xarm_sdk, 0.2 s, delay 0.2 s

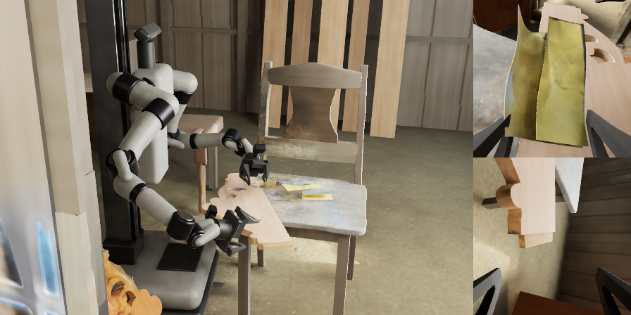R 377 -420 79, 69 60 -40, 42 11 90, 86. L 379 -10 69, 23 -88 -41, -94 -31 14, 63. Camera 479 -1818 827, -9 93 -34, 100 10 0
right.set_servo_cartesian([377.1, -420.1, 79.1, 113.8, -10.0, 126.7])
right.set_gripper_position(808)
left.set_servo_cartesian([378.6, -10.4, 69.2, 161.5, -64.3, -54.8])
left.set_gripper_position(594)

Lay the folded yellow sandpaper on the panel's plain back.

right.set_servo_cartesian([377.0, -420.2, 79.1, 113.8, -9.9, 126.7])
right.set_gripper_position(810)
left.set_servo_cartesian([388.5, -70.3, 70.2, 173.8, -55.9, -66.2])
left.set_gripper_position(531)
